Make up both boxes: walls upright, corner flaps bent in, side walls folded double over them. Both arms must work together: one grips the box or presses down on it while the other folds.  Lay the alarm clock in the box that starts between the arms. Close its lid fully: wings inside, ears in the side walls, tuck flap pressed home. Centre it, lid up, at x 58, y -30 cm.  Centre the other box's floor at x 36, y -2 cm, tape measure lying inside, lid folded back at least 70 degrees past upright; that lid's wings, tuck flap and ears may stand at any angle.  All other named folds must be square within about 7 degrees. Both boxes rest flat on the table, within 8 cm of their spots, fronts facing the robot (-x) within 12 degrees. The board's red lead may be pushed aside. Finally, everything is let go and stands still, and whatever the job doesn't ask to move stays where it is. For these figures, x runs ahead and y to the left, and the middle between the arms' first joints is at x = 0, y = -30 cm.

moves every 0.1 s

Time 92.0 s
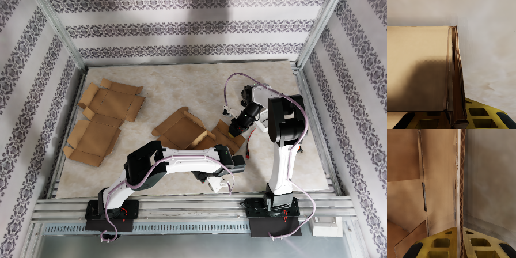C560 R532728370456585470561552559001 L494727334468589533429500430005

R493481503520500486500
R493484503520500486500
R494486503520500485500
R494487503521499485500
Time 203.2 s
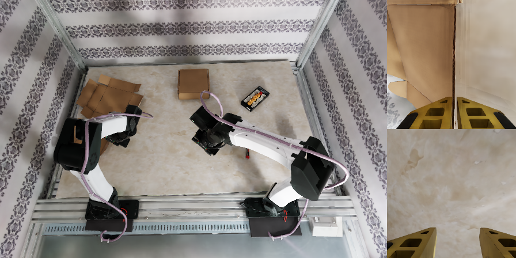C560 R499705350471593522574536443035 L398728367434573514570568477001

L506506504502499495499
L506506504502499495499
L506506504502499495499
L506506504502499495499
L505505504502499496499
L505505504502499496499
L505505504502499496499
L505505504502499496499
L505505504502499496499
R499499500 L509499497500505491499
R499498500 L512494489498510486499
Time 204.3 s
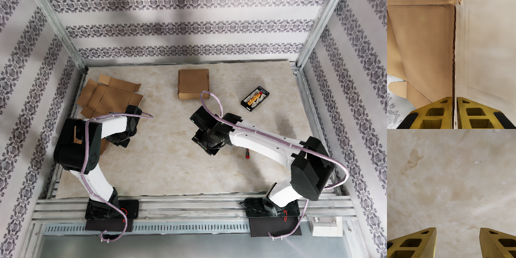C560 R499705350471593522574536443035 L398728367434574515570567475001

R499498500 L516491484496516481499
R499498500 L518489482494518478499
R499498501 L515488482492519478499
R499498501 L513488481490520480499
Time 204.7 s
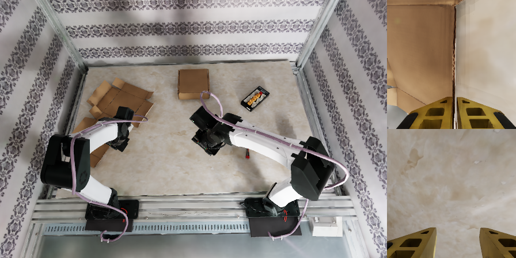C560 R499705349471593522574536443035 L402726363453586521577551462001

R499497501 L511488480488522481499
R499497501 L511488477486523483499
R499497501 L512490474485523484499
R498497502 L514491471484524485499
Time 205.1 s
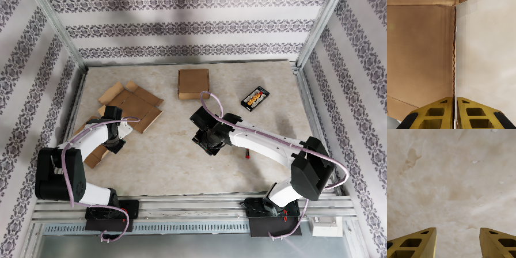C560 R499705349472594522574535443035 L403725359471594518575534444001

R498497502 L516491471484524485499
R498497502 L516490471484524485499
R498498501 L516488472484524486499
L516487472483524486499
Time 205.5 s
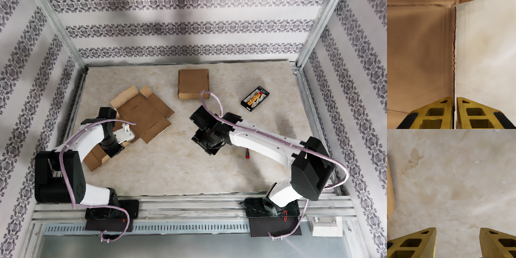C560 R498704349471593522574536443035 L406725353485598509565517426001

L516487470485525488499
L514487470487526490499
L515488474490528493499
L515487476493529495499
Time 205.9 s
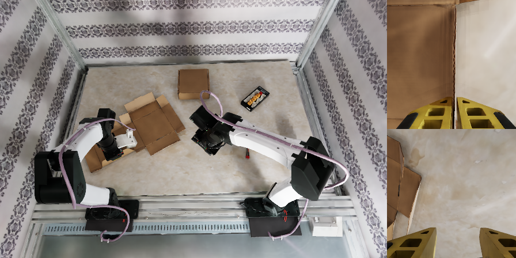C560 R498704349471593522574536443035 L409725347493600501547504412001

L517487485496529497499
L519488490496530497499
L520491498496530498499
L519491506496530498499
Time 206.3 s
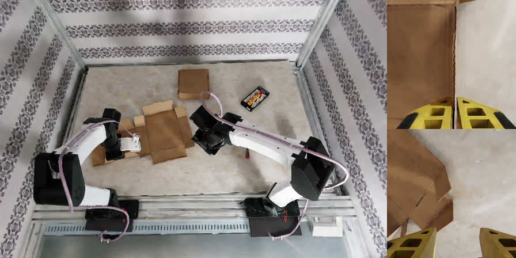C560 R498704349471593522574536443035 L413724348493600501521503402001

L519490515496530498499
L519488522498529498499
L519488524499530498499
L519489524499530498499
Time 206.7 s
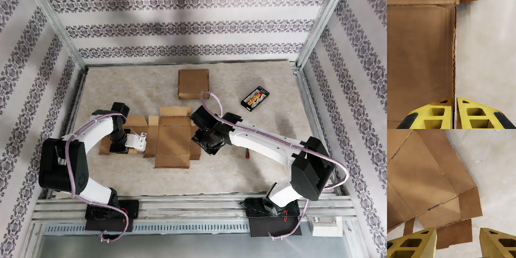C560 R498704349471593522574536443035 L418724355493600500494500400001

L520489526499530498499
L521489527499530498499
L523488528500530497499
L526488527500530497499
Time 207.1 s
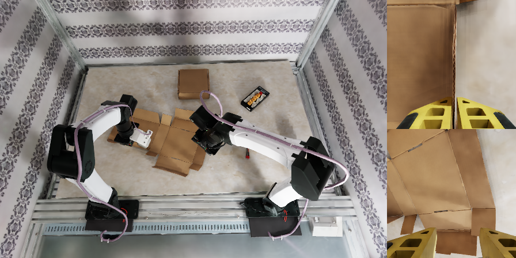C560 R498704349471593522574536443035 L423725365494600502468499405001

R491509506 L531489526499530498499
R482517511 L536490525499530498499
R482517511 L527490515498522498499
R479519513 L515492503498514498499
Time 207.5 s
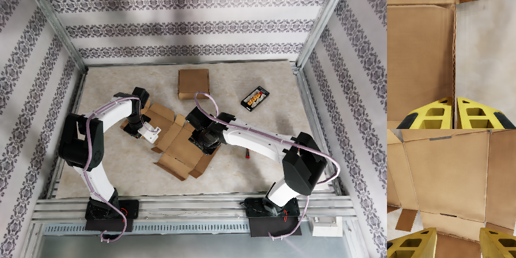C560 R495708351473594521575534443035 L432725374495600504446501416001

R478516514 L505493496497508498499
R476516516 L503494494497505498499
R482513512 L503494494497504498499
R485511511 L503495494497503498499
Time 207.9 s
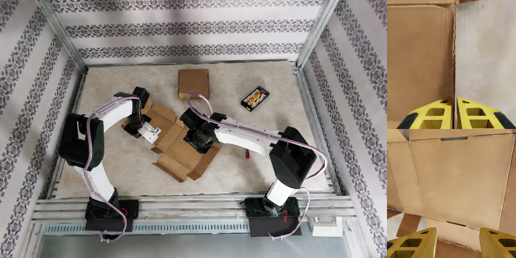C560 R490712353472594520575534443035 L432725374495600504443501418001

R486509510 L503495494497503498499
R486511511 L503496494497503498499
R488512510 L503496494497502498499
R490511509 L503497494497502498499
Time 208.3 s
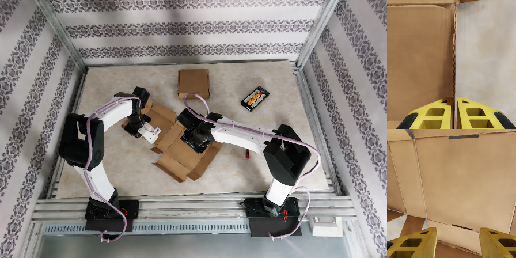C560 R487714355472594521575535443035 L432725374495600504443501418001

R490510509 L503497494497502499499
R489510509 L503498494497502499499
R490510508 L503498494497502499499
R492509507 L503497494497502499499
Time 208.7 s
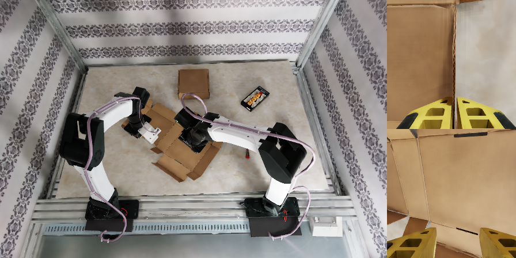C560 R485715356471593521574535443035 L432725374495600504442501418001

R495507505 L503497494497502499499
R496506505 L503497493497502498499
R497506505 L503497494497502499499
R497506505 L503497494497502499499
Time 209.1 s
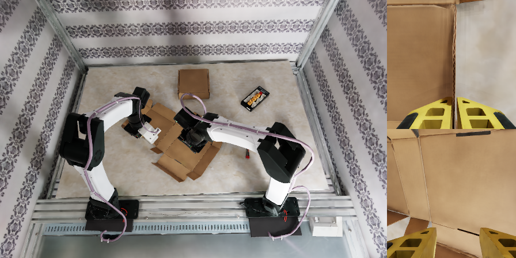C560 R485715356471593521574536443035 L432725374495600504442501418001

R498505504 L503497494497502499499
R499503503 L502497494498502499499
R500502502 L502497495
R501501502 L501497495
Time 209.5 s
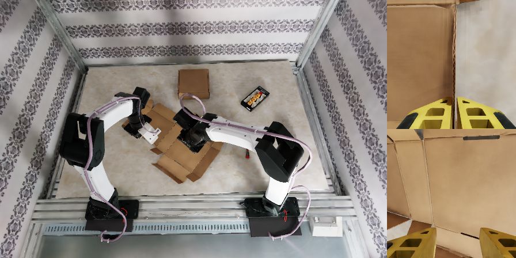C560 R484716357470593521574537443036 L433725373496600503441500419001

R501501501 L501497496
R502502501 L501498497
R502501501 L500498497
R502501500 L500498498
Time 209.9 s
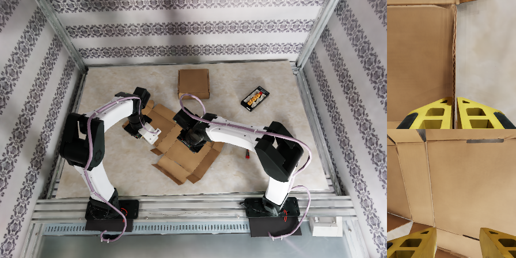C560 R484717357471593522574537443036 L433725373496600503440500420001

L500498498
L500498498
L500498499
hold
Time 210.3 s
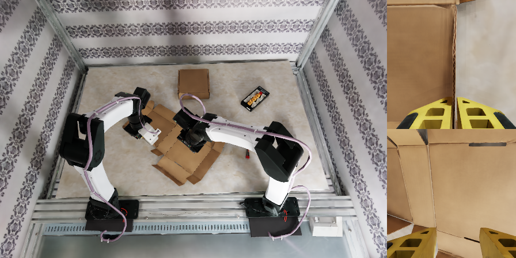C560 R484717358471593522574537443036 L434725372496600502440499420001

L499499501
L498499501
L498499502
L498499502
L498500502
L498500502
R491512502 L498500503
R481523504499499500500 L498500502
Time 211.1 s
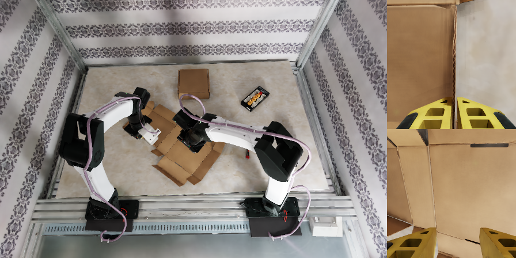C560 R483718357472593522574536443036 L434725372497600501440499420001

R482521504 L498500502
R476520507501498501500 L498500502
R470516511502498504500 L498500502
R473517511503499504500 L498501502
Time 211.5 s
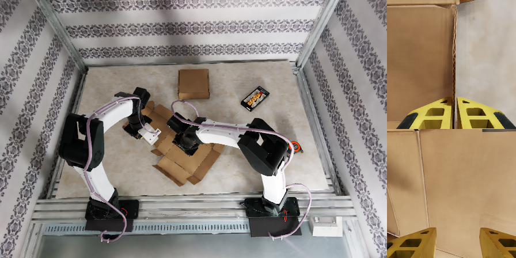C560 R478728358473594519576533444036 L434724372497600501440499420001

R482519508502500503500 L499501502
R491516505502500503500 L499501502
R494517505502500503500 L499500503
R497515503 L499500503
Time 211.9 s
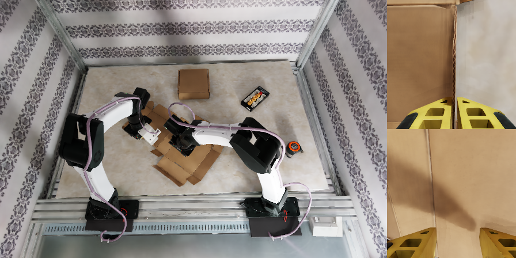C560 R474731360470593521575537445036 L433725372496600501441499420001

R501515501 L500500503
R503514499 L502496502
R504514498 L502491501
R505515498 L503487500
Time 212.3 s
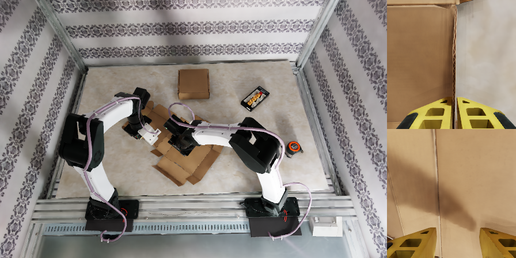C560 R473731361468592523574539446036 L433724372496600502441499420001

R505515497498500497500 L504483500
R506515497498500497500 L506480498
R506514497498500497500 L508478497
R506514497498500497500 L509478496
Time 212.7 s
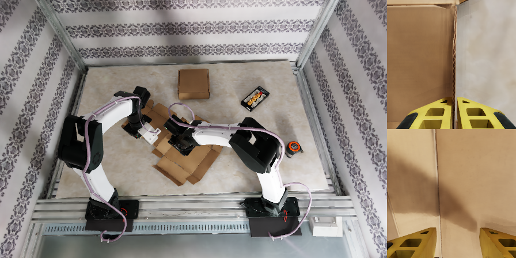C560 R473731361468592523574539446036 L434722371495600503441499420001

R506514497498500497500 L511478495
R506514497498500497500 L509482496
R506514497498500497500 L508486497
R506514497498500497500 L506489498
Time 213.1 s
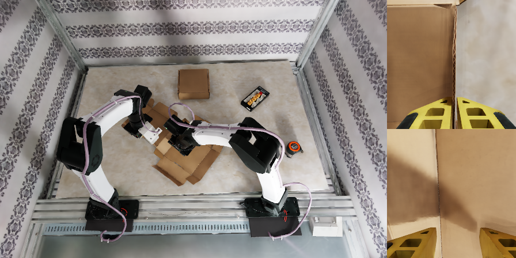C560 R473731361468592523574539446036 L435719371495600503441499420001

R506514497498500497500 L506490499
R509501495498500497500 L506490499
R511489493498500497500 L506490499
R514477491498500497500 L505492500
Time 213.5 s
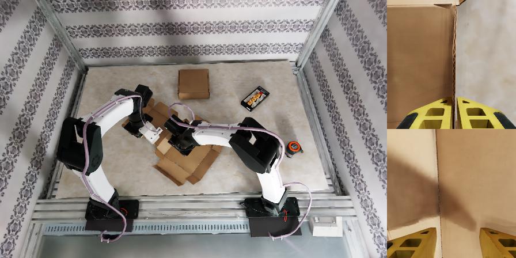C560 R473731361468592523574539446036 L435718370494600502441498420001

R516465490498500497500 L503494500
R529463486500500499500 L502496501
R538462484502500503500
R539464486505500506500 L500503499
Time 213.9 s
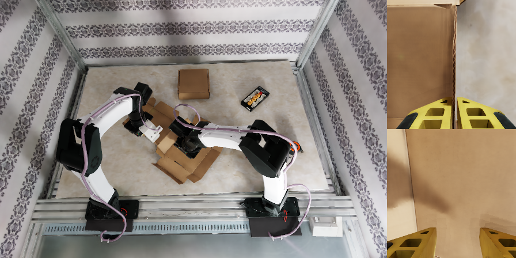C560 R482728355472594520575535444036 L436715371496600503441501420001

R537465491507500509500 L499504499
R533465496508499512500 L499504499
R527466497509498513500 L499504499
R525465497509497514500 L499504499
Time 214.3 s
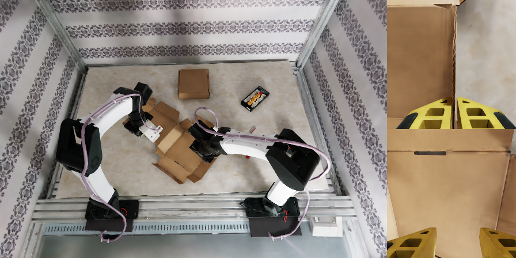C560 R497725351469592525573540444036 L436715371496600503441501420001

R524465495509496515500 L499504499
R523467494509496514500 L499504499
R523471491509496514500 L499504499
R521474490509495514500 L499504499
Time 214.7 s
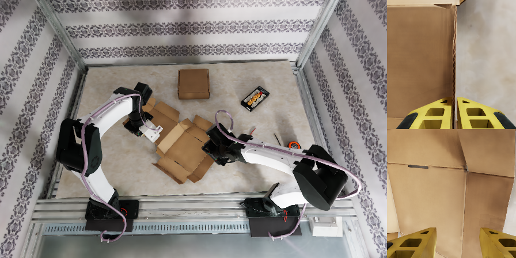C560 R508721348463588531569548446036 L436715371496600503441501420001

R520478490508495513500 L499504499
R509478494507495512500 L500503499
R503481495506495511500 L500503499
R501484495506495510500 L500503499
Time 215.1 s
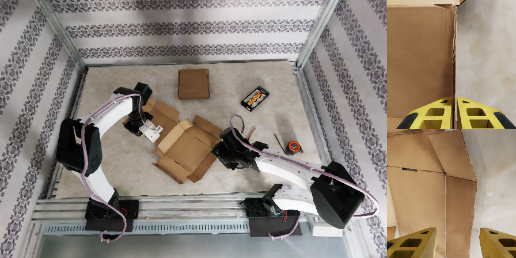C560 R515721344459585534567553448036 L436715371496600503441501420001

R503486494506495510500 L499503499
R502484495506496510500 L499503499
R499483497506496510500 L500503499
R497482498506496509500
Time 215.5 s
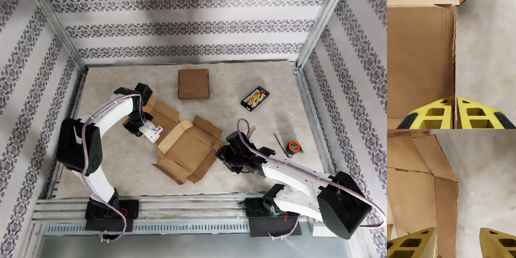C560 R519722342457583534565555448036 L436716370496600502441500420001

R497483498506496509500
R498484499506496509500
R498484498506496509500
R496483500506496508500
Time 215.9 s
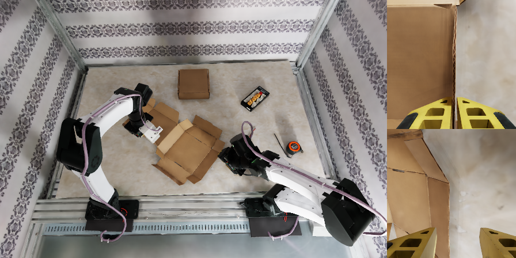C560 R521723340456582535565557449036 L436716370496600502441499420001

R493482501506495508500
R492482503505496507500
R492482502505496507500
R491482502505496507500
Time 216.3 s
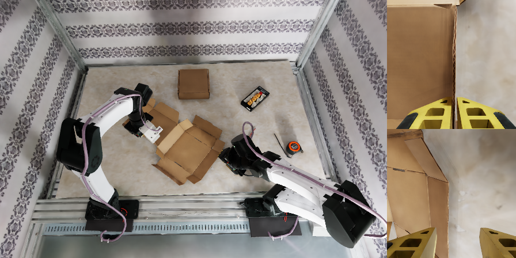C560 R521723340455582536564558450036 L436716370496600502441499420001

R491482502505496507500
R493485502504497506500
R495489502503498504500
R496493502502499503500
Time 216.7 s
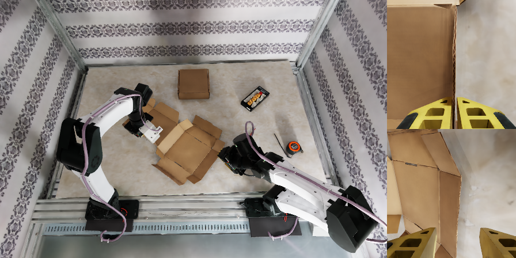C560 R520720340450578537563562453036 L436716370496600502441499420001

R497495502
R498496503
R499497502
R499498502
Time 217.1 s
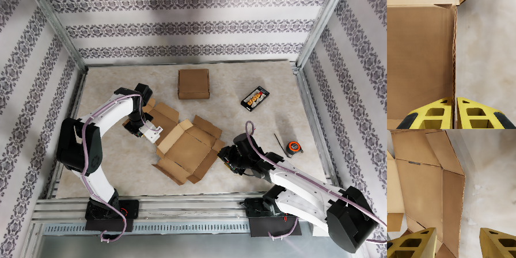C560 R520719340449578537562563454036 L436716370496600502441499420001

R499498502
R500498501
hold
hold
hold
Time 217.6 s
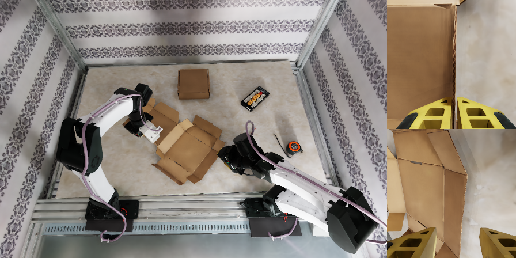C560 R519719341449577538562564454036 L436716370496600502441500420001

hold
R496506504
R493512508
R490518511
R489521511499500499500
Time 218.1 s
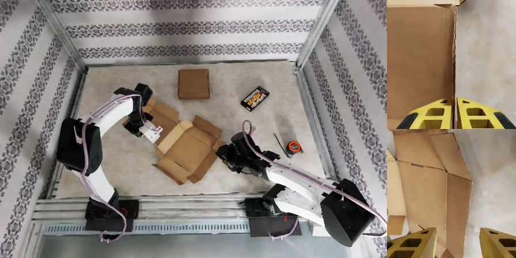C560 R517721343449577537562563454036 L436716370496600502441500420001

R488523510
R487521510
R490518506
R495515502
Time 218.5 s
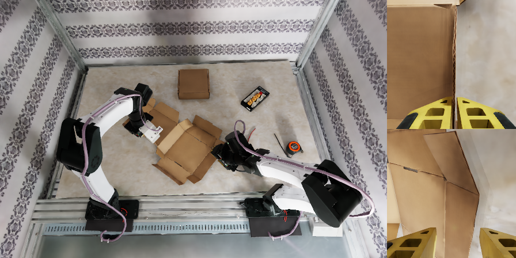C560 R514726347448577537563564455036 L436716370496600502441500420001

R499513499
R502516496
R504517494498501498500
R504516493497501498500
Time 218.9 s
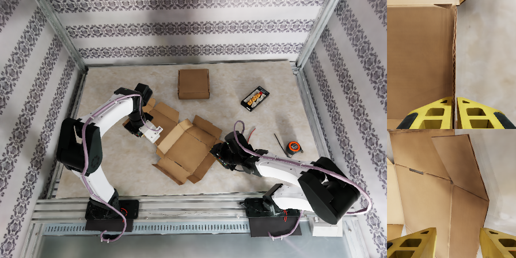C560 R513726348447575539561566457036 L436716370496600502441500420001

R500515496497501498500
R496515499497501497500
R492514501496501497500
R489509506498501498500
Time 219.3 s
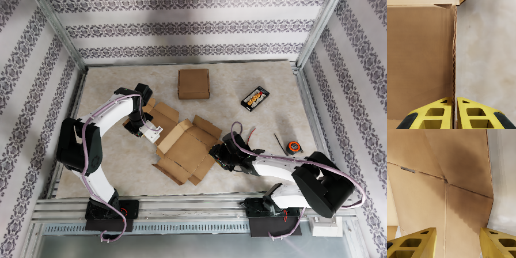C560 R511729348447577536563564455036 L436716370496600502441500420001

R491504507
R495503505
R496499504500502499490
R495495505499502498490
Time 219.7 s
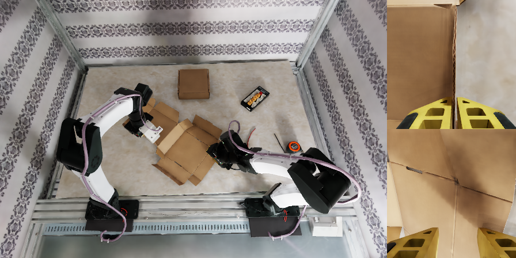C560 R509728349446576537562565456029 L436716370496600502441500420001

R496496505499502498487
R500503501498502497493
R505512495496502495489
R506514494496502495492
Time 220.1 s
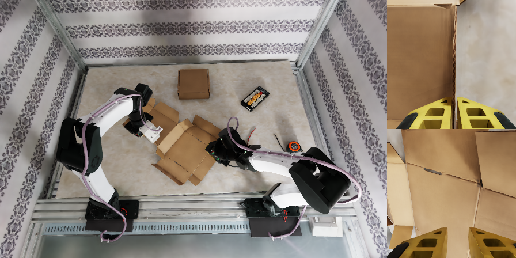C560 R507725352444574538560568458014 L436716370496600502441500420001

R506515494496502495491
R507516494496502495495
R506516494490500492500
R505516495485498489500
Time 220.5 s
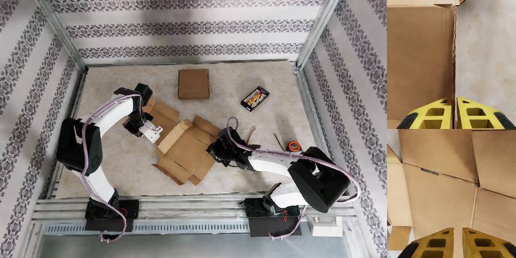C560 R507726352446576537562565456005 L436716370496600502441500420001

R504514496480496487500
R505512494477494486500
R507515487474493485500
R509518481471492484500
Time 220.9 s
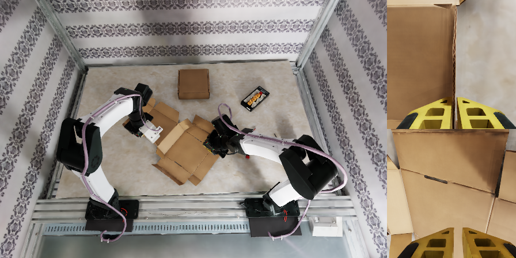C560 R504724357452584524568553450005 L436716370496600502441500420001

R511519478470492484500
R512518477469493484500
R512517476469494485500
R512516475468495485500
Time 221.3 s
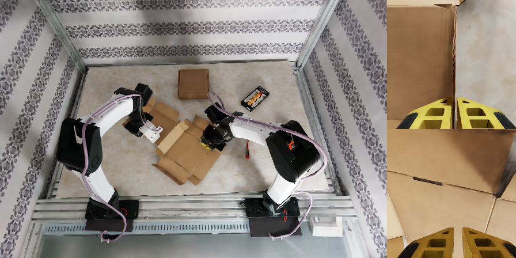C560 R503725358460592504576535445005 L436716370496600502441500420001

R512514475467495485500
R513513474467496485500
R514512473473497488500
R516511470479498490500
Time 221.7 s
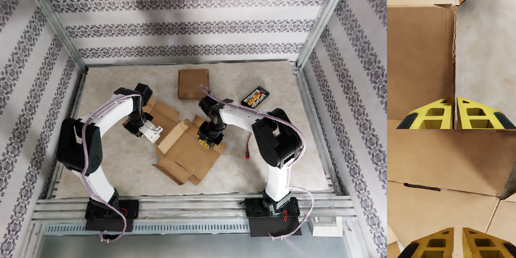C560 R502726359467593486580519443005 L436716370496600502441500420001

R516509470483499492495
R513508475486499494495
R511508479488500494500
R510508481488500495500
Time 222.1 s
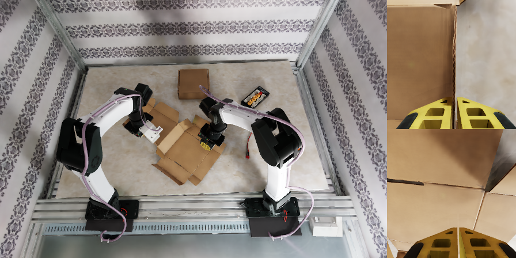C560 R504726356470593480580514442000 L436716370496600502441500420001

R510508483490500495500
R508505487492500496500
R505501492495500498500
R503503495
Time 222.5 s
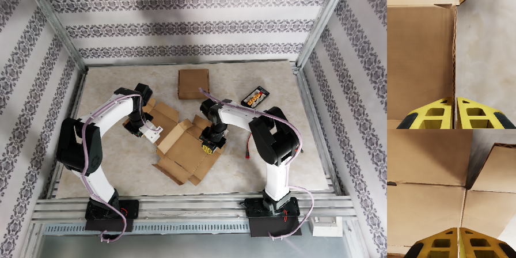C560 R505728352473592473581507441000 L436716370496600502441500420001

R501506498
R500509500
R501511500
R500512500
